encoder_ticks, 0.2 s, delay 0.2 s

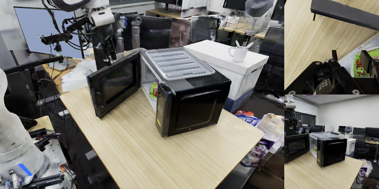R joints -11 -30 14 -144 10 124 54, 428 36 314, 15 0 -99, 82 56 12, 45. Camera 139 -591 624, 47 66 -58, 81 -58 0
1918,1703,2211,409,2162,3456,2658,45

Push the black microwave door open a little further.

1901,1828,2268,426,2215,3597,2827,34
